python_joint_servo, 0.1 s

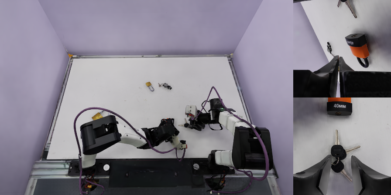R joints -3 77 31 -30 -48 -77, 225 -215 40, 20 72 -66, 98 -20 8, 36. L joints -73 110 52 22 -23 75, 228 -107 62, 58 -60 -55, -38 40 -84, 0. Camera -156 7 953, 51 1 -86, 0 -100 -2
right.servo_j([-0.055, 1.347, 0.537, -0.525, -0.830, -1.340])
right.gripper.move(0.036)
left.servo_j([-1.276, 1.919, 0.900, 0.389, -0.395, 1.301])
left.gripper.move(0.000)

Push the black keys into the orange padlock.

right.servo_j([-0.102, 1.406, 0.605, -0.662, -0.930, -1.409])
right.gripper.move(0.037)
